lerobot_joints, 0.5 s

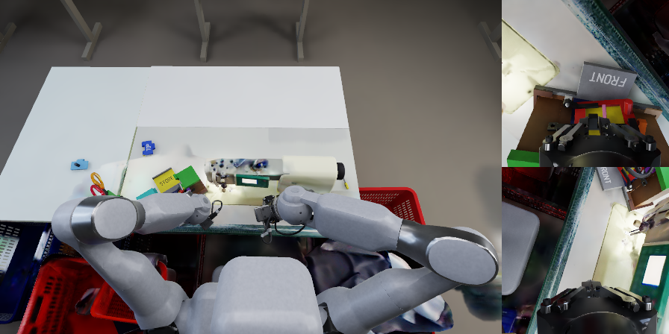R joints -92 -51 77 129 66 -34 -36, 345 -41 208, 22 26 -94, 91 30 30, 0. L joints 94 72 -44 -129 -30 28 32, 407 285 97, 34 36 -87, -74 67 -1, 14. Camera 59 -20 1171, 43 3 -90, 2 -100 -2
{"right_j1.pos": -91.8, "right_j2.pos": -51.3, "right_j3.pos": 77.0, "right_j4.pos": 128.9, "right_j5.pos": 66.1, "right_j6.pos": -34.3, "right_j7.pos": -35.8, "right_grip.pos": 0, "left_j1.pos": 93.8, "left_j2.pos": 72.3, "left_j3.pos": -44.0, "left_j4.pos": -128.7, "left_j5.pos": -29.9, "left_j6.pos": 28.2, "left_j7.pos": 32.0, "left_grip.pos": 16}

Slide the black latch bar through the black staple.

{"right_j1.pos": -91.8, "right_j2.pos": -51.3, "right_j3.pos": 77.0, "right_j4.pos": 128.9, "right_j5.pos": 66.1, "right_j6.pos": -34.3, "right_j7.pos": -35.8, "right_grip.pos": 0, "left_j1.pos": 93.0, "left_j2.pos": 71.9, "left_j3.pos": -42.3, "left_j4.pos": -129.7, "left_j5.pos": -28.3, "left_j6.pos": 28.0, "left_j7.pos": 30.6, "left_grip.pos": 0}
